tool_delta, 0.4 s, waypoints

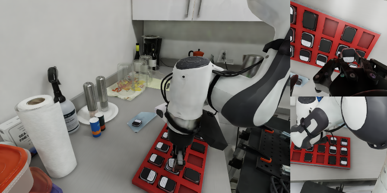R 108 415 306, 1 100 1, -14 1 -99, 41. Camera 483, 1 48 88, 100 -2 0

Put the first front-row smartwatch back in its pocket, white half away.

R532553503499498526460
